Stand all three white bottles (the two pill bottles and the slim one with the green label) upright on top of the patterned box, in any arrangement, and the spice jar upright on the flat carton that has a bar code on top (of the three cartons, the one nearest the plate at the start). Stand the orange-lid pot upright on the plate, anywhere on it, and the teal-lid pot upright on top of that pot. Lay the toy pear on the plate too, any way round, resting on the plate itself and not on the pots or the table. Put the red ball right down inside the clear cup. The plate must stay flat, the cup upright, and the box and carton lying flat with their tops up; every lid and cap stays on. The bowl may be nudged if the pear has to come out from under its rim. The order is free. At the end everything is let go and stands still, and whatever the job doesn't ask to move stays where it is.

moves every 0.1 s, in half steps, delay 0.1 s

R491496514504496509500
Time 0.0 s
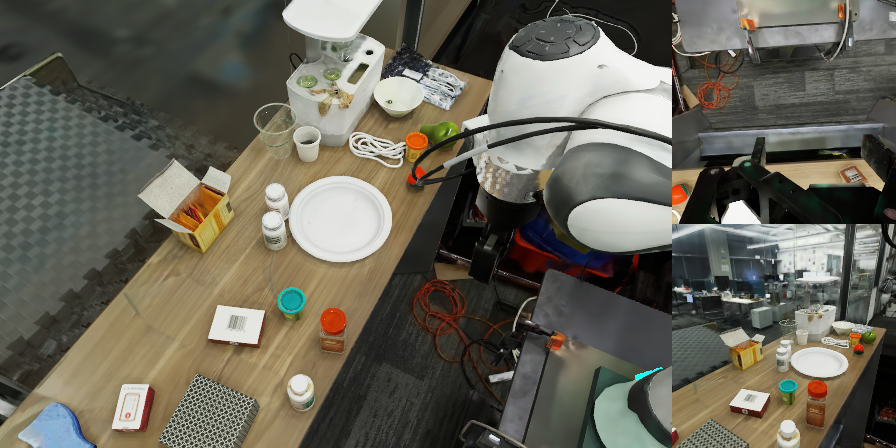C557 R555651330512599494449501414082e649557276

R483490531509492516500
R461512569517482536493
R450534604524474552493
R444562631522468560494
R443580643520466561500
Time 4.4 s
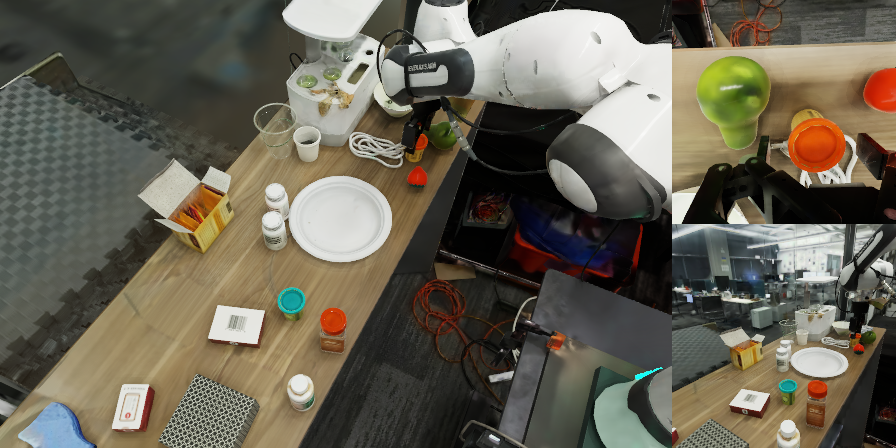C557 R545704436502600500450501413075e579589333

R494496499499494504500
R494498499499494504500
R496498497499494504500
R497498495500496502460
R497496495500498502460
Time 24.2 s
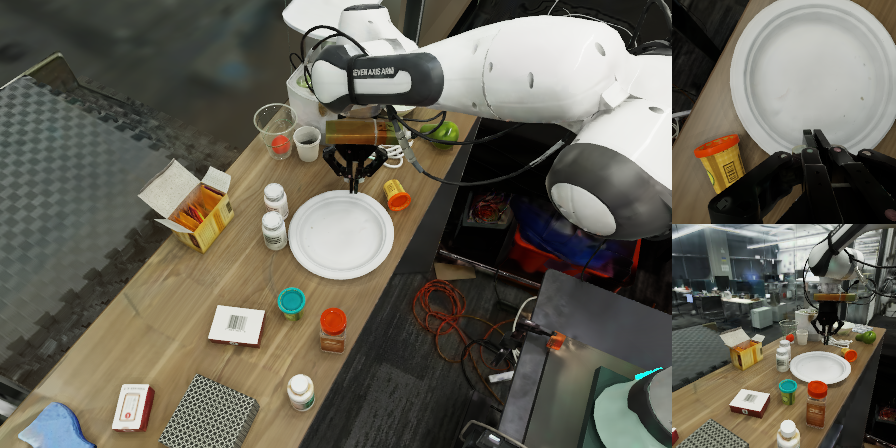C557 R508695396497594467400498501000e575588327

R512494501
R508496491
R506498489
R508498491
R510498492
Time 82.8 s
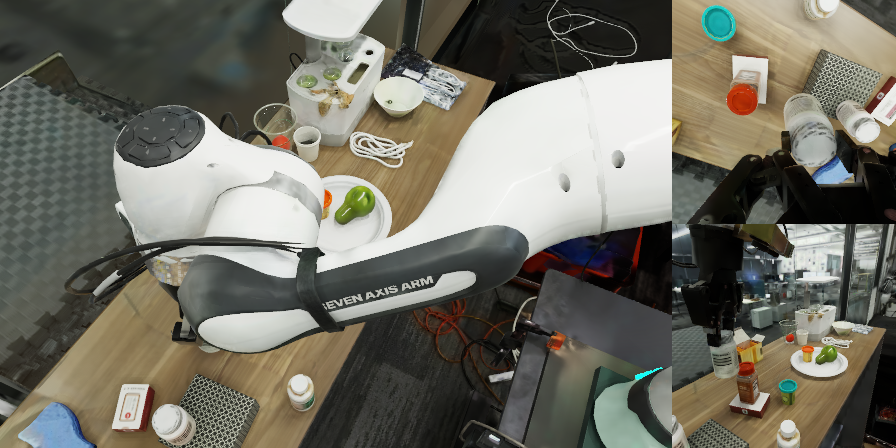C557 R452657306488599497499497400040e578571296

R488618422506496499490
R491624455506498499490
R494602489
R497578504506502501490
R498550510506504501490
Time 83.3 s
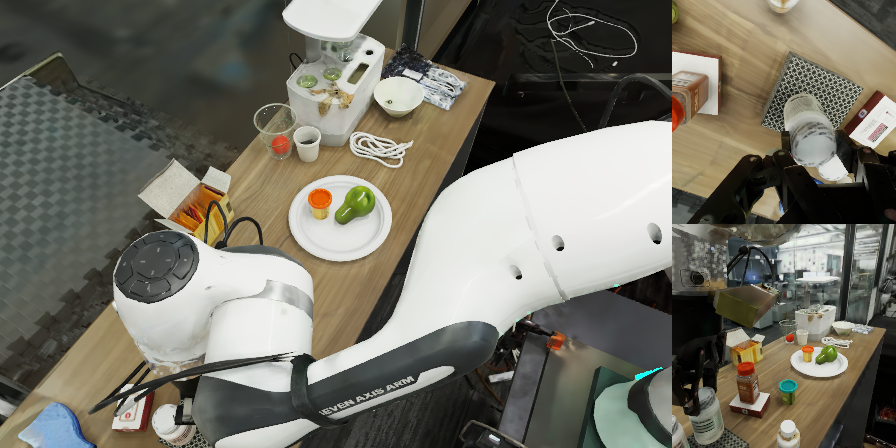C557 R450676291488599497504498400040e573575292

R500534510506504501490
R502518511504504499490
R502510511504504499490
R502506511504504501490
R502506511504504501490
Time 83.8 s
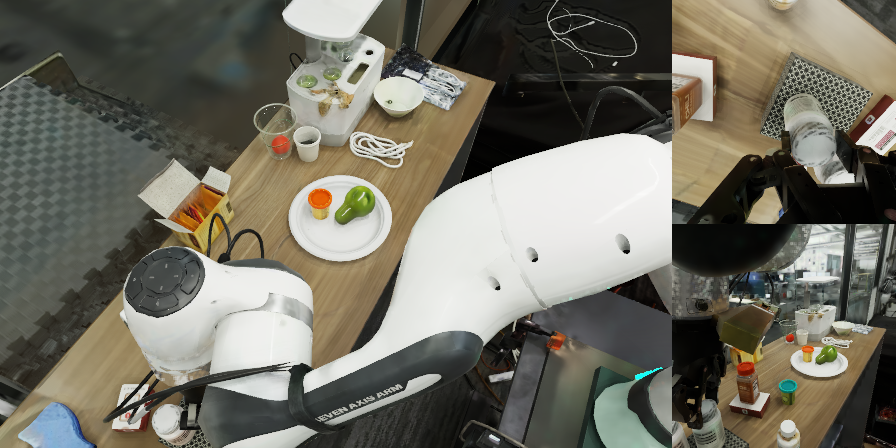C557 R450681290488599497504498400040e571577293

R502506511504504501490
R504506511504504499490
R503504507
R501502504
hold
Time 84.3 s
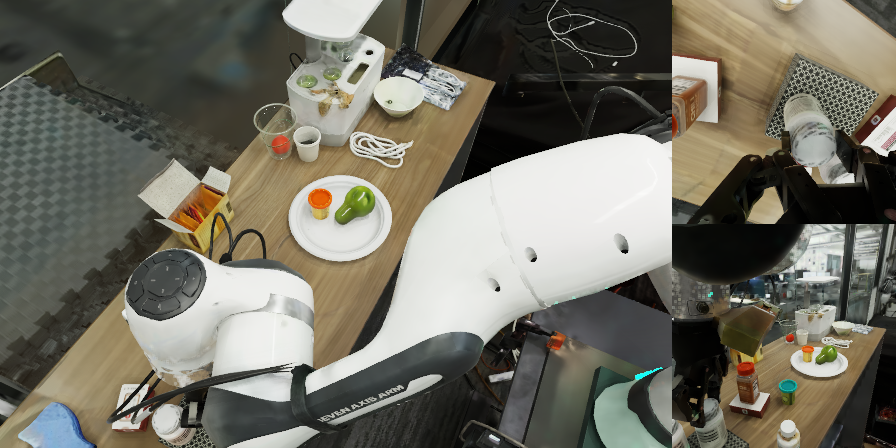C557 R450682292488599499503500400040e571577293

hold
hold
R500502500500500500514
R500502500500500500513
R508486500500500500513
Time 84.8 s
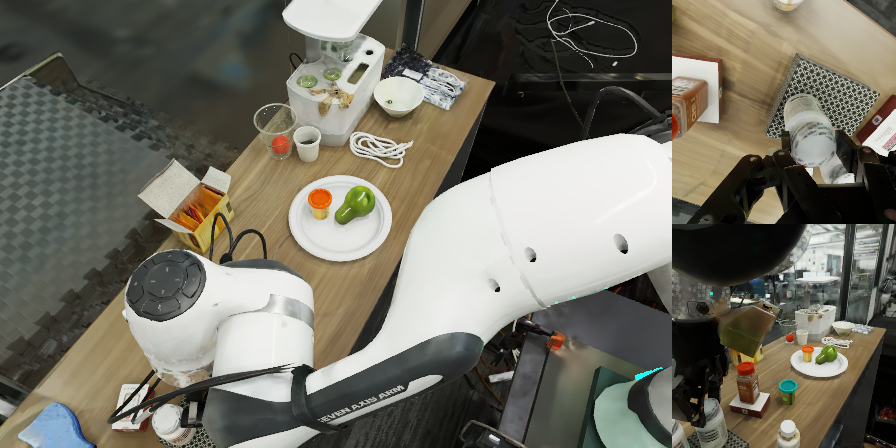C557 R450682292488599500502500400042e571577293

R514468501500500500508
R546462506501500496500
R576458510500500492500
R623472516501500478500
R657484519500500463500
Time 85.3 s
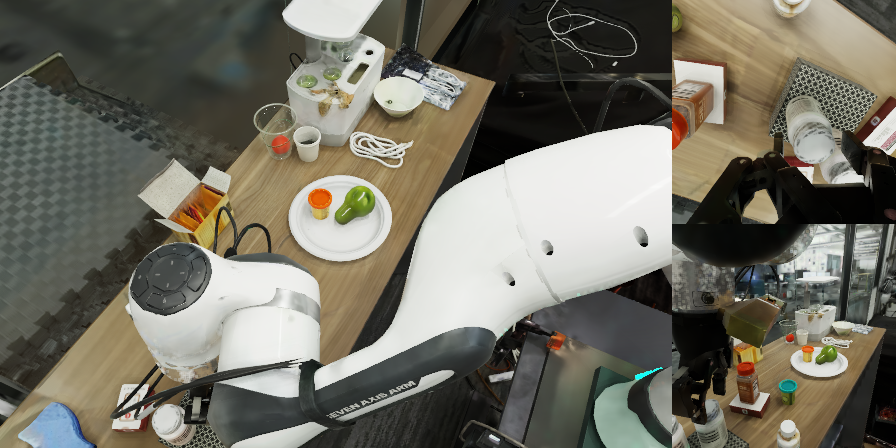C557 R454679293489599500502500400052e574574293

R664498516500498461500
R655508512498498463500
R623514507498496473500
R597514504496496479500
R566506499497496487500
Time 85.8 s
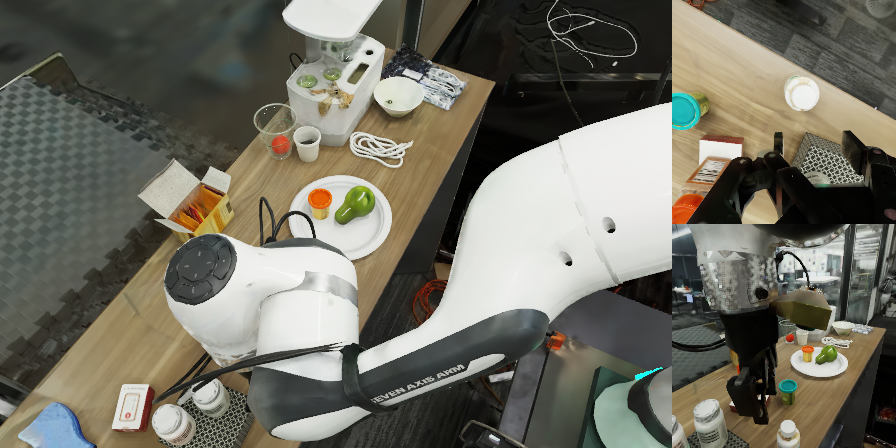C557 R477681297510600501500501400052e581568293

R543496499498496491500
R528490496497496495500
R521486496496496497500
R519486496496496497500
R517486497496496497500
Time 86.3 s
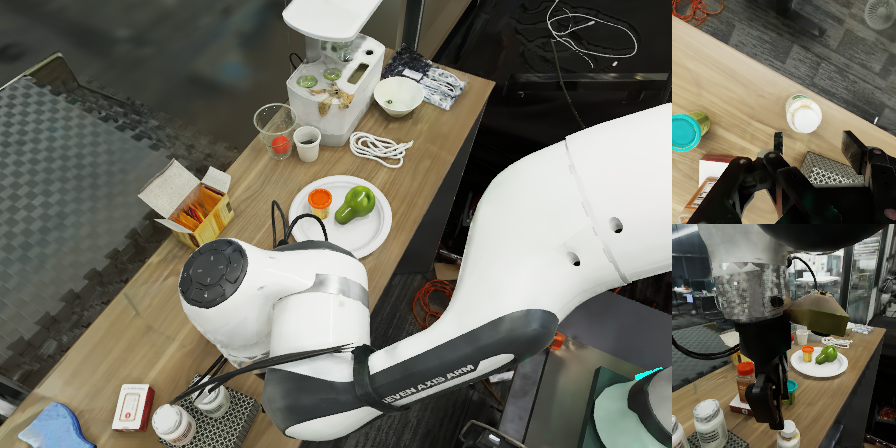C557 R481683297513599501501501400052e583567293

R515488497
R511492496
R507496495
hold
hold
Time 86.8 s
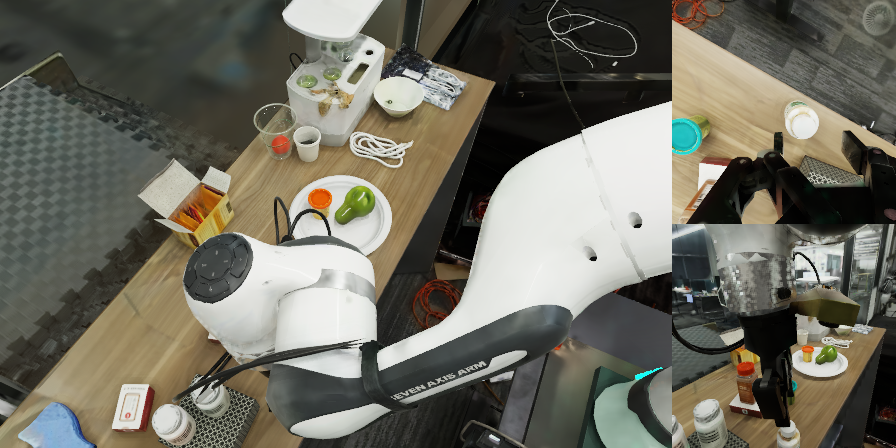C557 R484681297514599501502500400052e584566293

R498502500
R496502501
R496502501
R496502501
R496502501
R496502501
R496502501
R496502501
R496530499
R496556499
R498576500
R498586502
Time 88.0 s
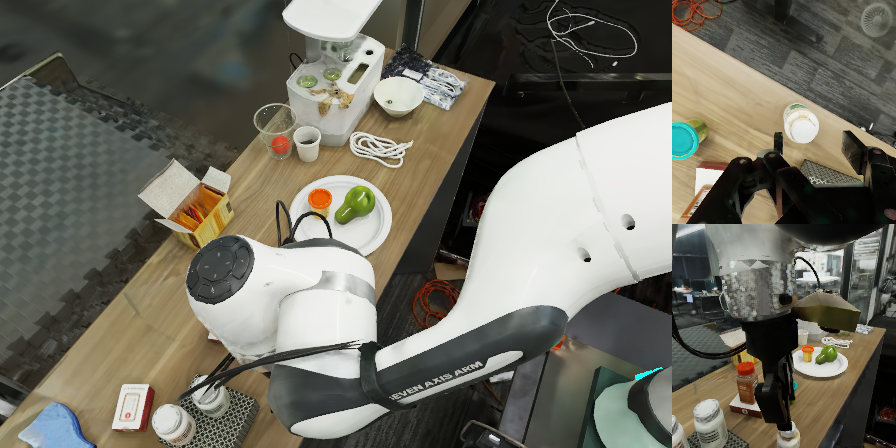C557 R484684296515599500502500400052e583567293

R496564501
R496538501
R493516503
R493504503
R493502503
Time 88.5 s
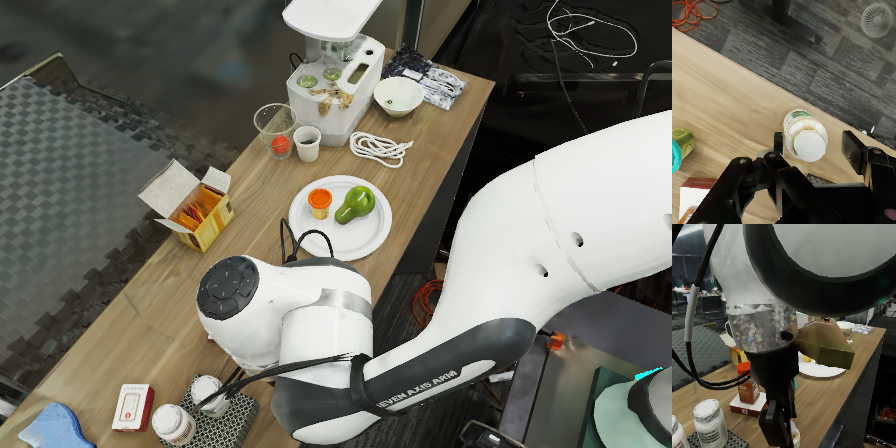C557 R485693296516599499502499400052e580570294

R493502503
R495502503504500503460
R500500502504500501460
R502500502502500500460
R502500500502500500460
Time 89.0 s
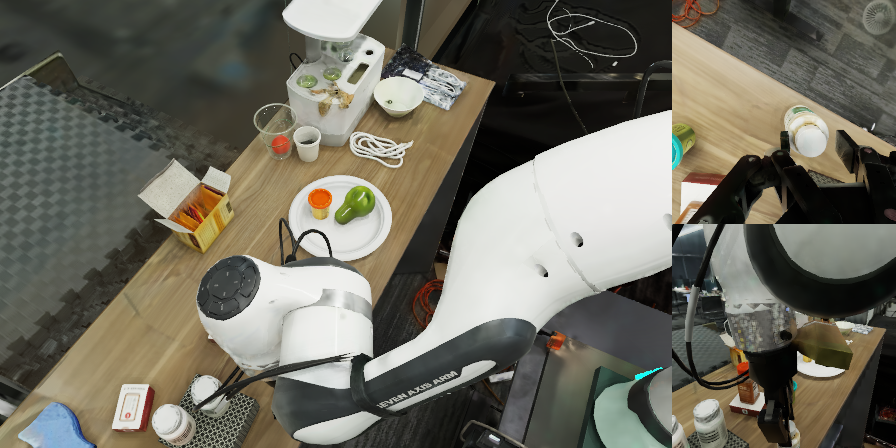C557 R484693297514599499502499400037e580569294

R506476499502500500466
R511452498502500500473
R498410489502500500473
R488372481500502498473
R450368455
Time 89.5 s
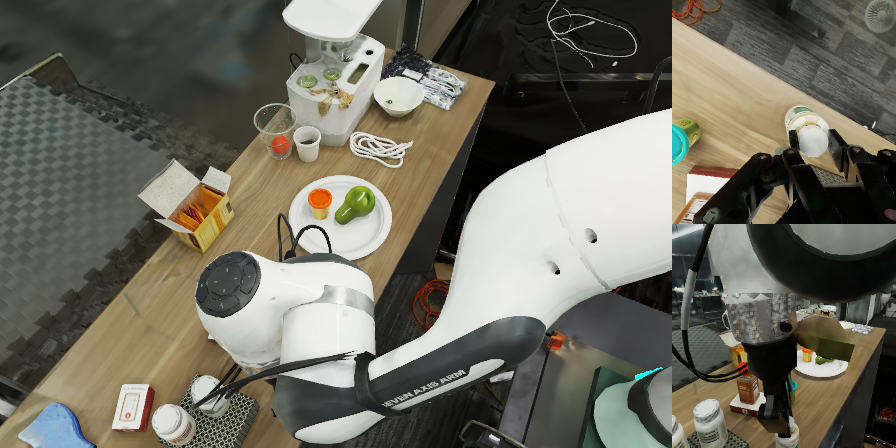C557 R483688297513599500503500400027e581569293

R416380433
R375424412
R349466401
R349506411497502493490
R360532426497502493490
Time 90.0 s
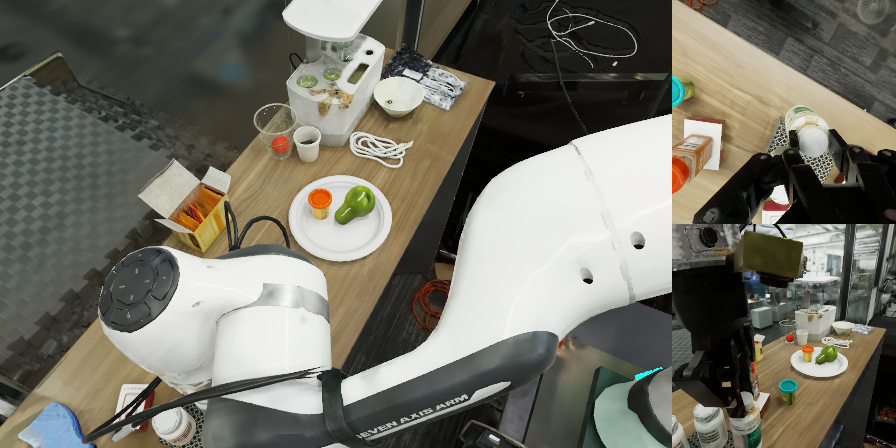C557 R468669284511599501503501400027e577571290

R398544452497502493490
R429544471497502493490
R458534487499504496490
R477522495
R489506496
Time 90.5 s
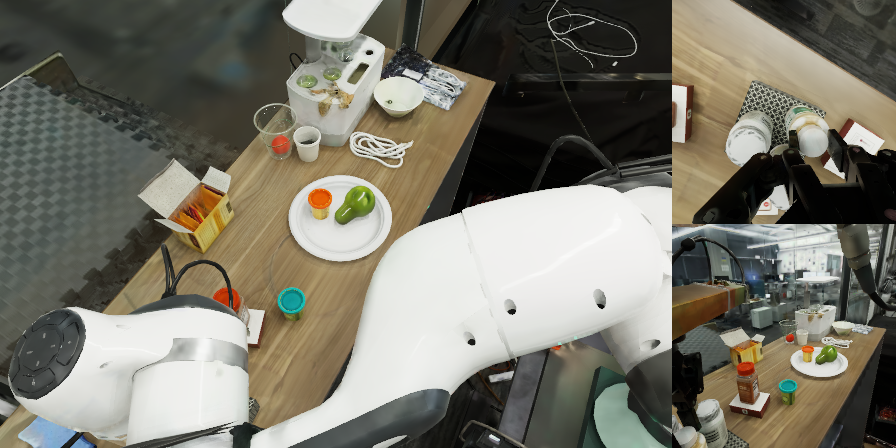C557 R453678277512599501503501400027e562586287

R493498494
R495498495
R495498495
R497498495
R497498495
R497498495
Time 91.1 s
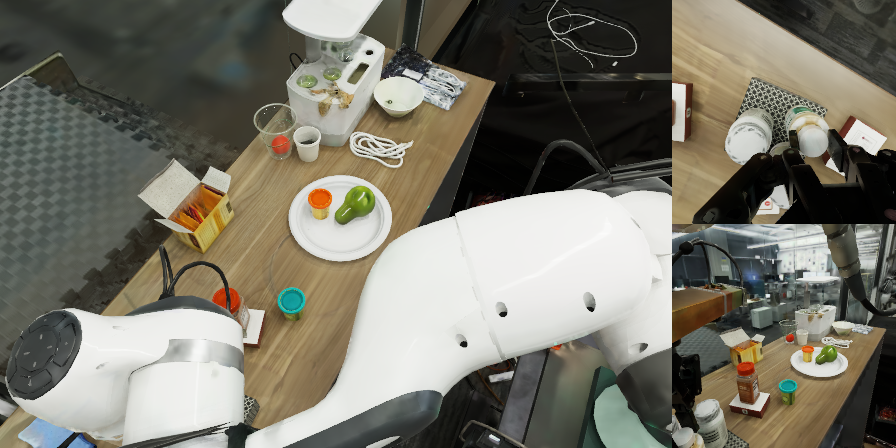C557 R452678277512599501502501400027e561588287

R497498495
R498498498
hold
hold
hold
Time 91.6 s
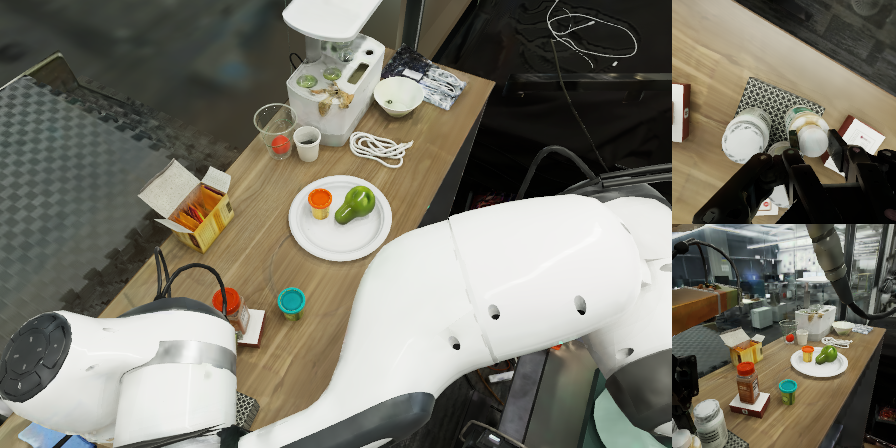C557 R452678276514599501502500400027e560589287

hold
R502502500498498500514
R502502500498498500513
R505478503500498500513
R509452506500498500508
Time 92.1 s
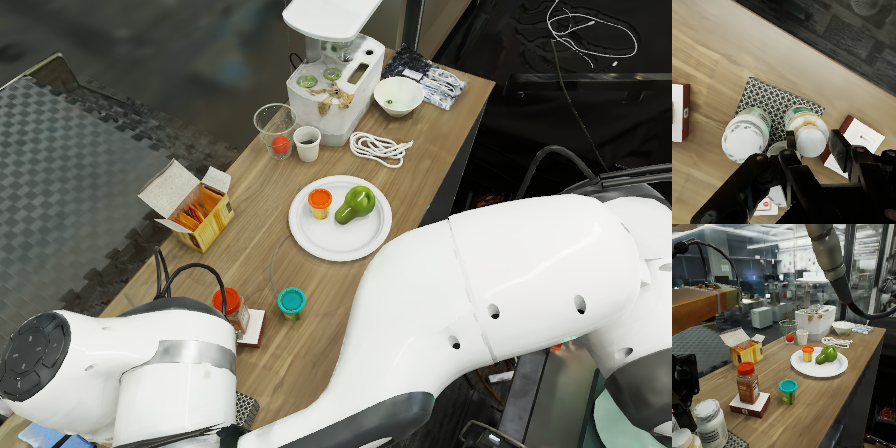C557 R451678276514599500502500400036e561589287

R521432535500502502500
R535418565499506504500
R555430610498512508535
R577448639499516512535
R590480656499518516533
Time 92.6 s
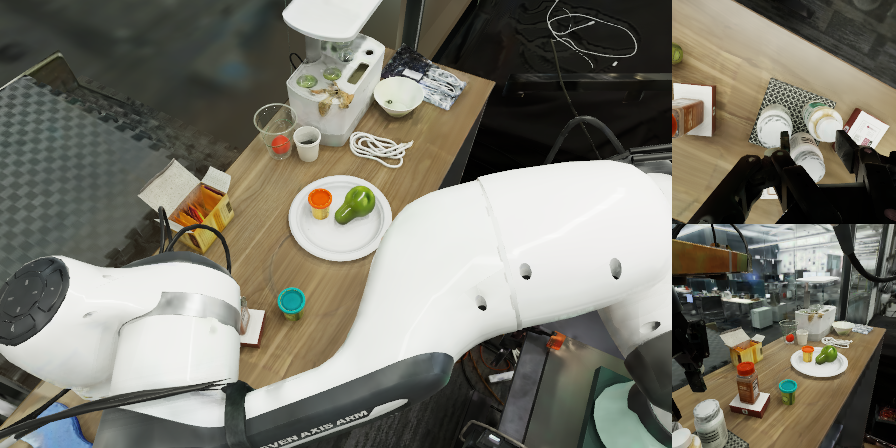C557 R453667286511599501497501400046e565584290

R599504660498520520525
R605536651499524522517
R609558643499526522509
R606586629499524522500
R600604617499524522500
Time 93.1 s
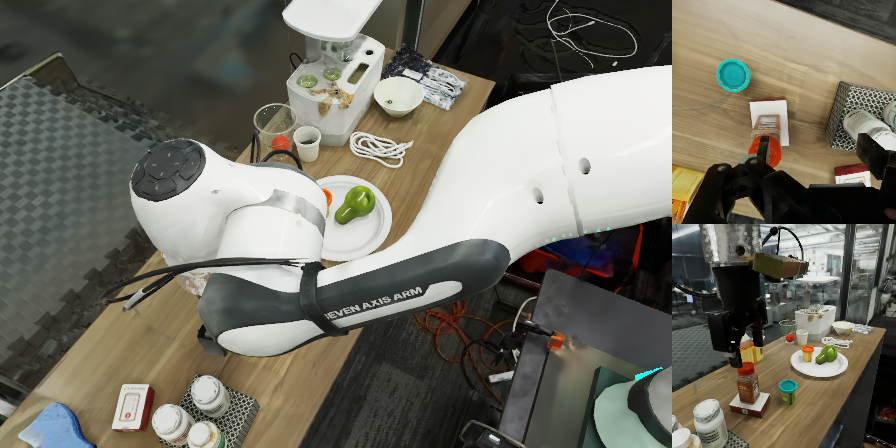C557 R464670317500600502481502402075e578572299

R588608596500520520500
R577606582501516516500
R560584556501510515500
R545562538499506512500
R528536520498502508500
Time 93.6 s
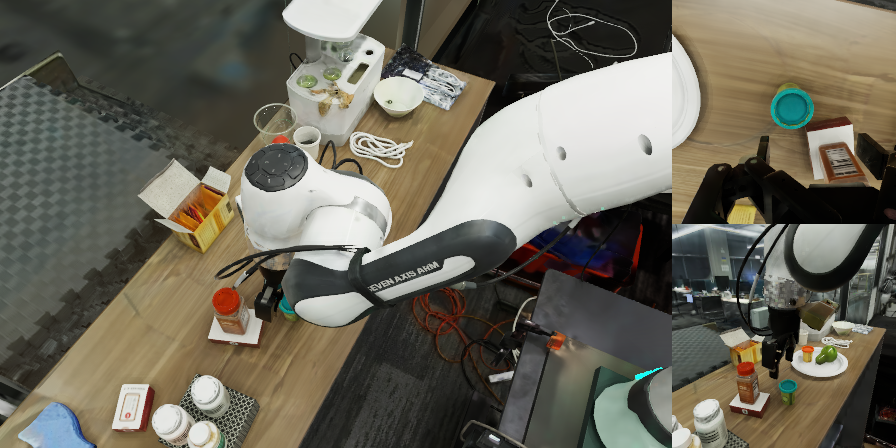C557 R475689335492600504469502405075e582569303

R518518510499500506500
R513508507499500506500
R511504506499500506500
R511504504
R511504504
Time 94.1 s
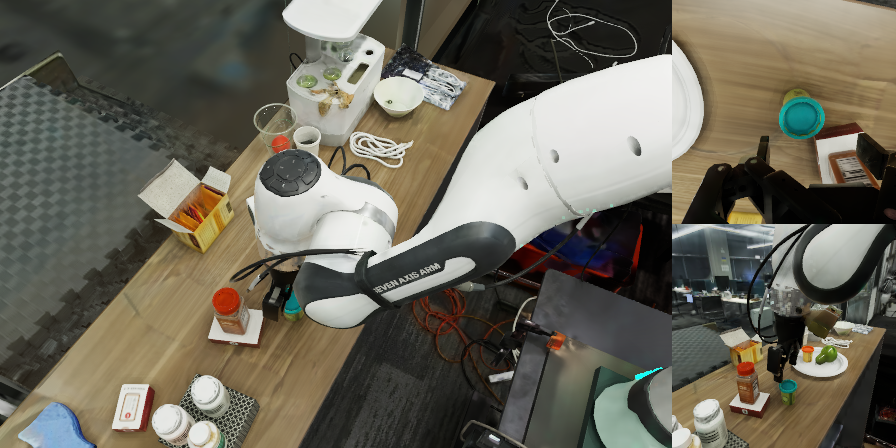C557 R477692336491599505468501405075e582569304

R513502505
R512500502
R508494500
R505492495
R503492495
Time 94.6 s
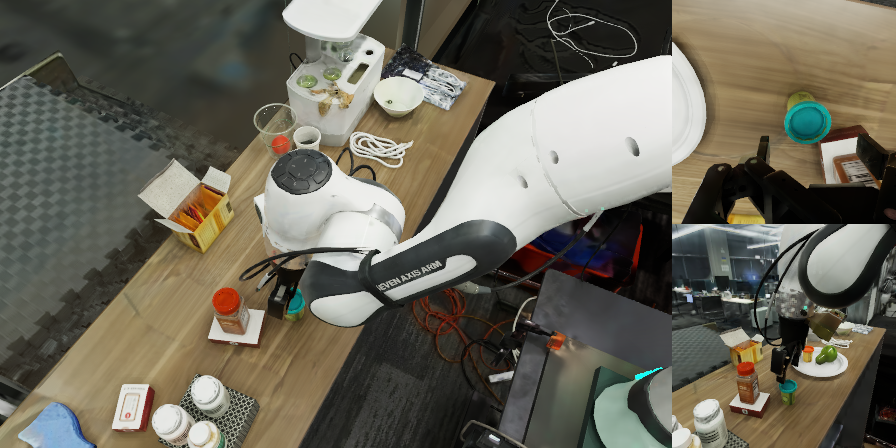C557 R478693337489599504468500405075e583569304

R501496496
hold
hold
R499502504
R498502502
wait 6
R496532501
R493562503
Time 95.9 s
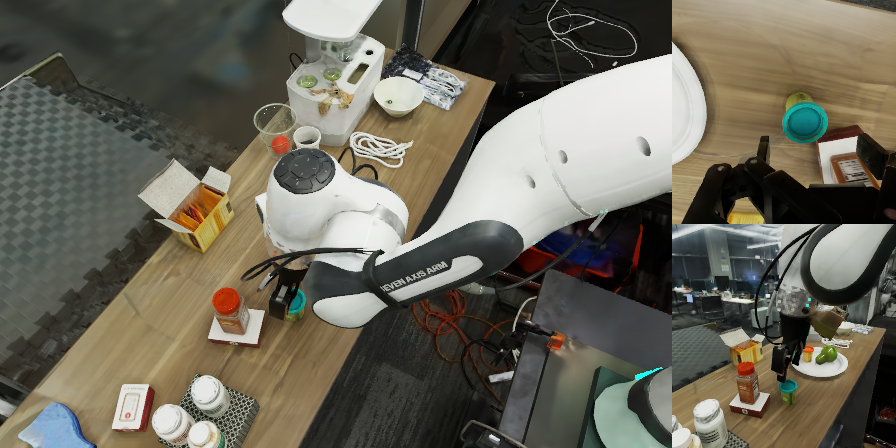C557 R479692337489599504468500405075e583569303

R491582502
R489592504
R489568504
R489538506
R489512506
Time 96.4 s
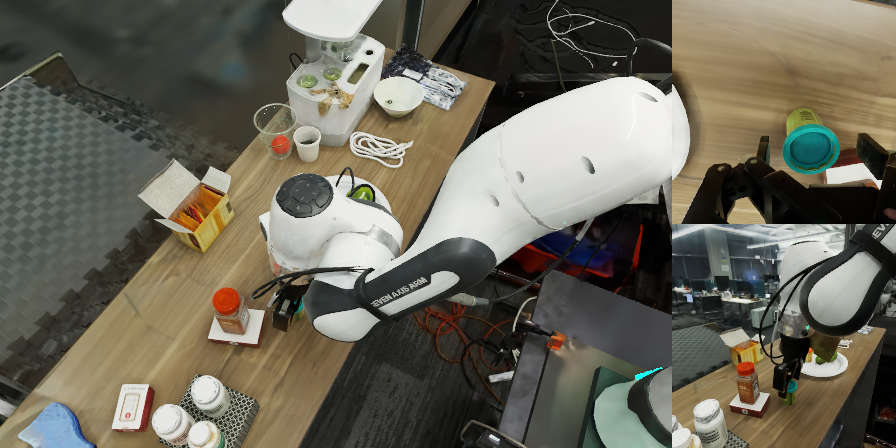C557 R479705336490599503468500405075e578573305

R488498508
R489496506
R492498507
R495500505502500500460
R497500504500500500460
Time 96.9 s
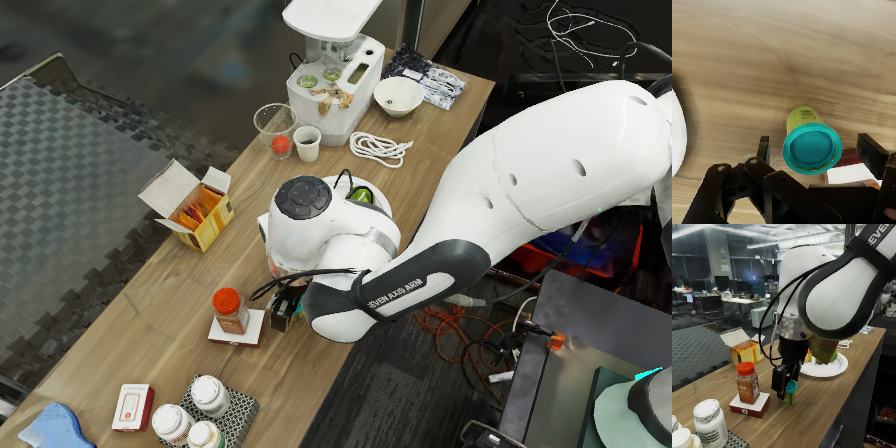C557 R478705336489599504468500405074e577574305

R497502504500500500460
R498502502500500500460
R504482503500500500460
R510460502500500500460
R517438534500504500460
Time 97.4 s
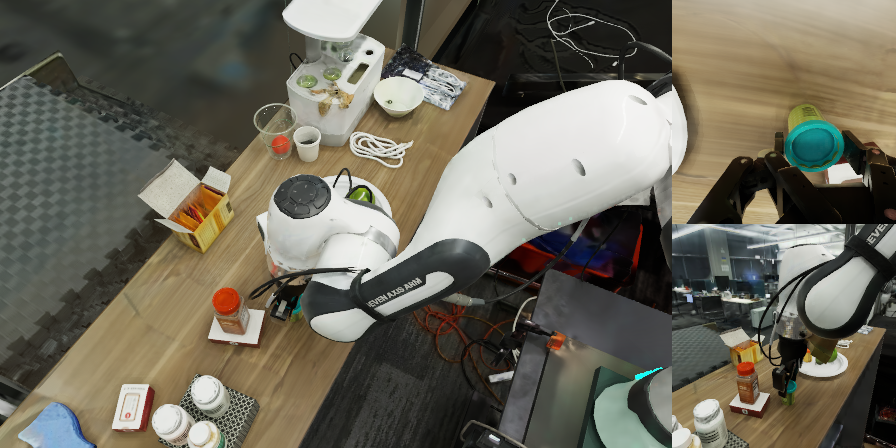C557 R477704337488599504468500405051e578573305

R527418565500506500460
R540414613498516498490
R548418643498524498490
R545430663496532497490
R541444666496538497490
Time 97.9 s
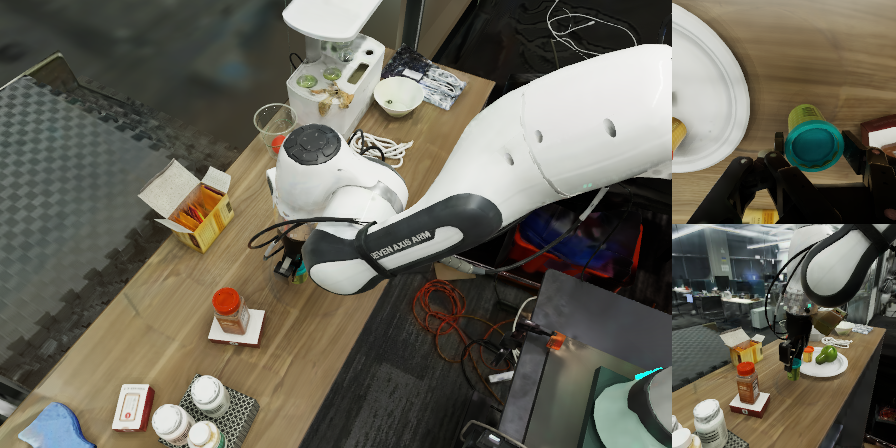C557 R481694355488599507459501409051e582571308

R536456661495536497490
R531466656494536499490
R523482636494528499490
R517492616494520499490
R506510577494510499490
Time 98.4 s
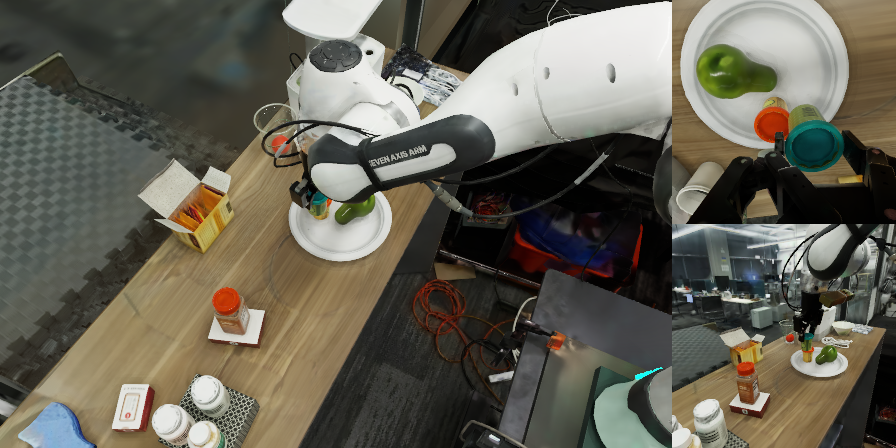C557 R489686387490599509440501420051e584573316

R499520545494504499490
R494524517
R494524501
R493514494
R495502495
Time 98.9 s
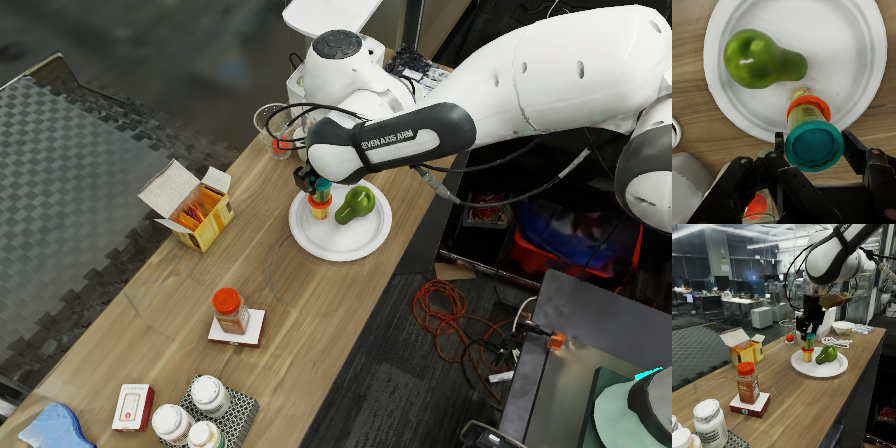C557 R490690396491599509437502423051e581577321

R495500493
R497500493
R497500493
R497500493
R497500493
R499500494
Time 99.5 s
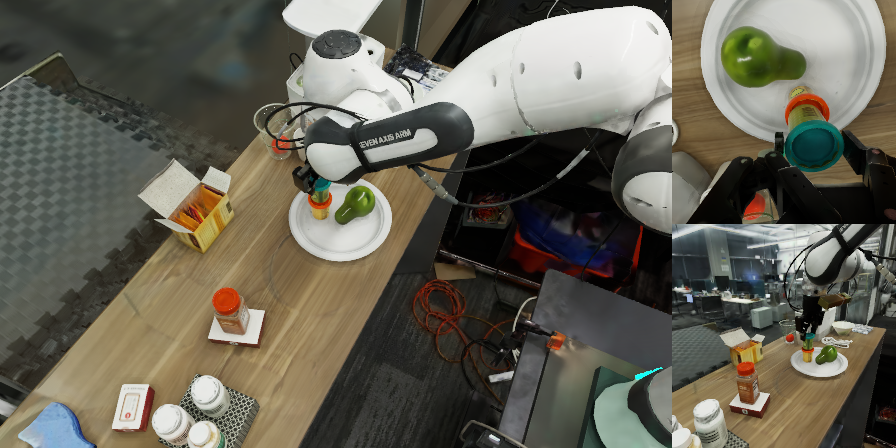C557 R490690396491599509437501422051e581578321

R501500496
hold
hold
hold
R500502498500500500514
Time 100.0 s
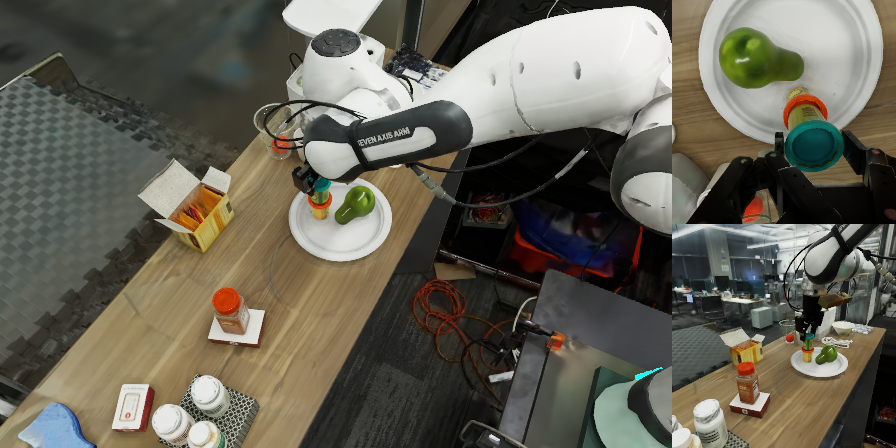C557 R490690395491599507437500422051e581578321

R500504498500500500513
R507482495500500500513
R512458490500500500509
R529420478
R546386467
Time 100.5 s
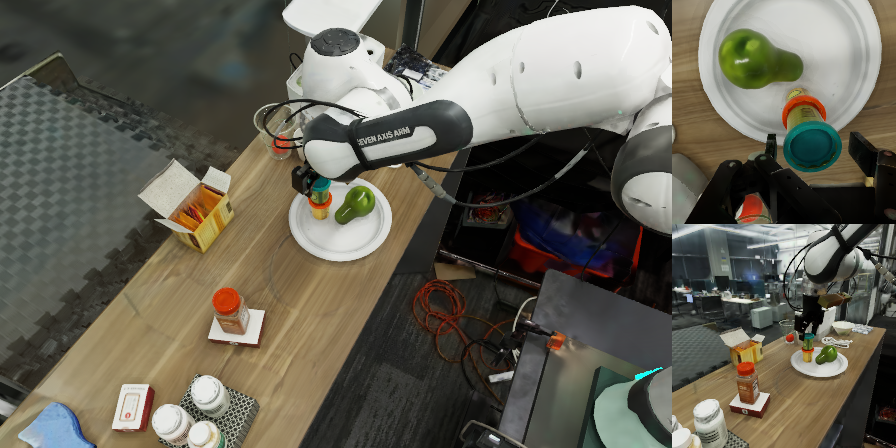C557 R490689395491599507438500422064e582577320

R558372457502500500510
R568374451502500500510
R562400456502500498508
R555428462
R540460474
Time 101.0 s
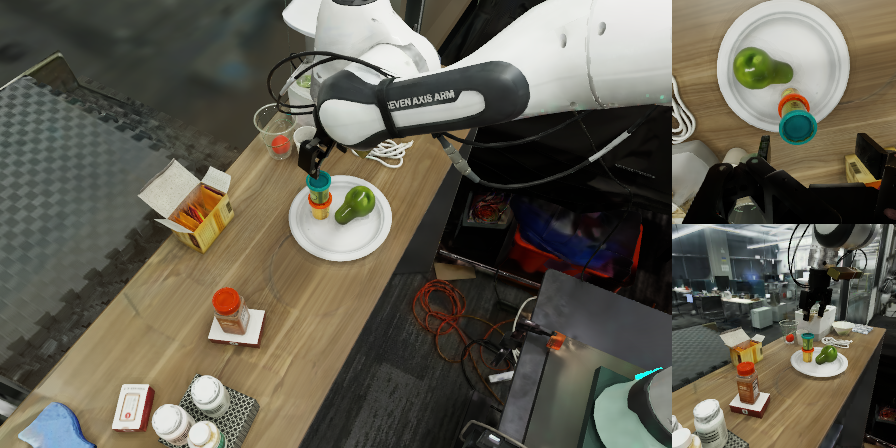C557 R495669390489599506438498422074e590568315

R530484484
R523496488
R520500492
R520498494
R517496495
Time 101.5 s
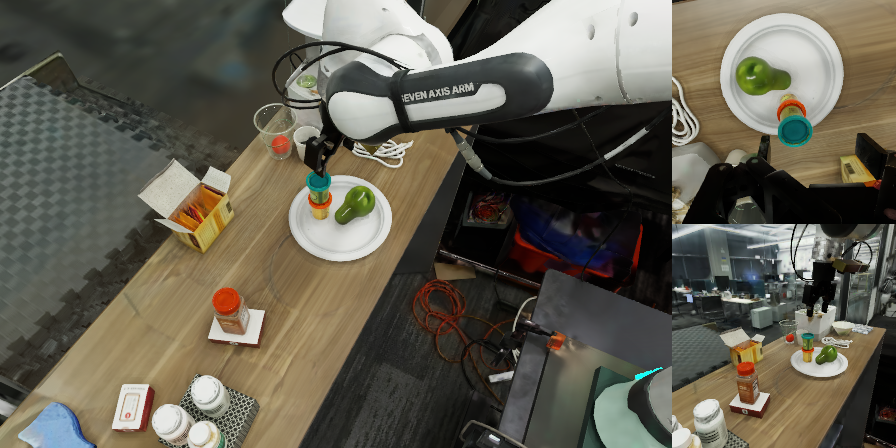C557 R497666388490599505438498422074e594565313

R515494497
R511494498
R506496499
hold
R497502504
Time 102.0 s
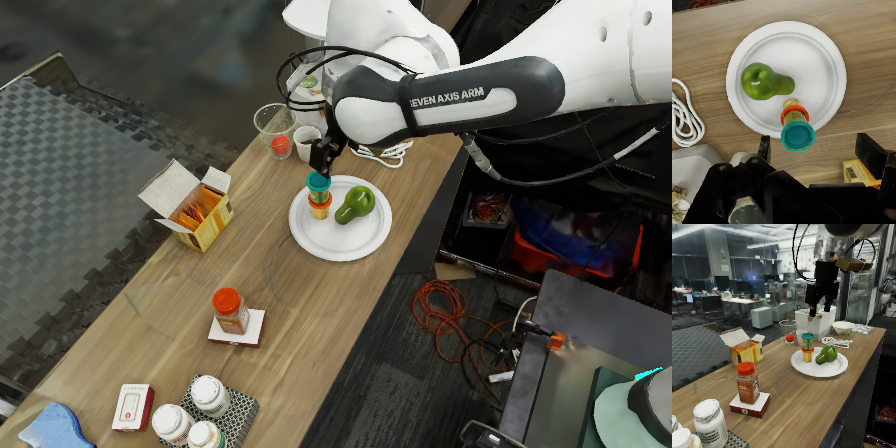C557 R500665387491599507438500422074e595564311

R497502504
R495502503
R495502503
R495502503
R497502504
R497502504
R497502504
R497502504
R497502504
R497502504
R497502504
R496502501
R496500501
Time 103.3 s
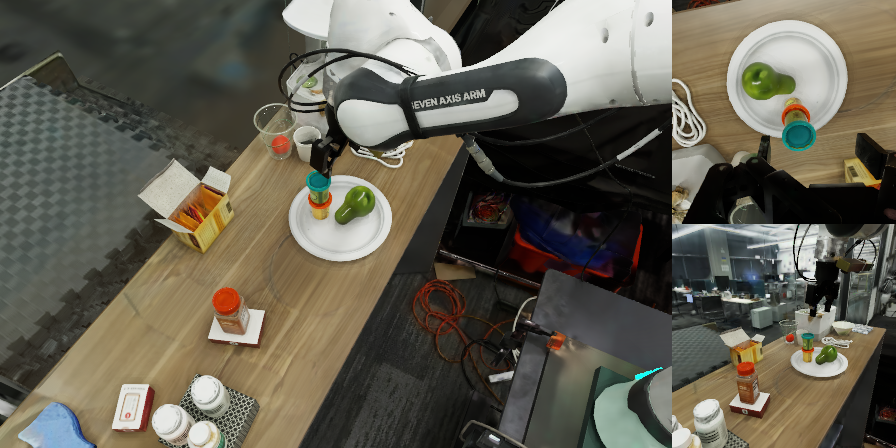C557 R500665387491599507437500422074e595564311

R496500501
hold
hold
hold
hold
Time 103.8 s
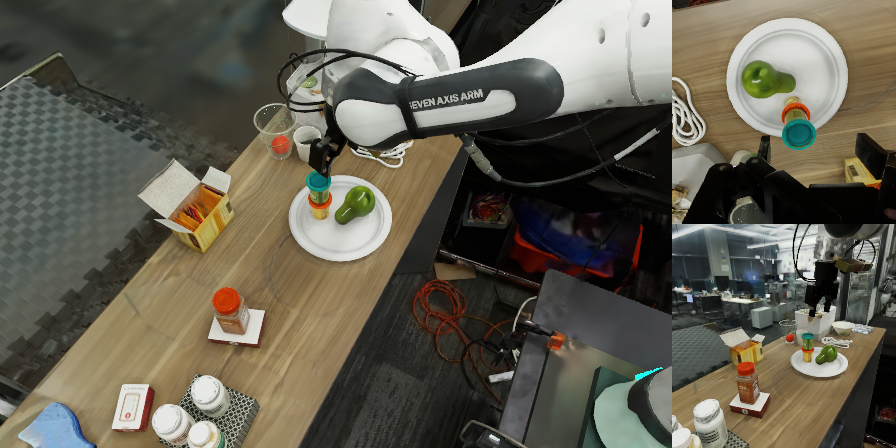C557 R499665388491599508437500422074e595564311

done
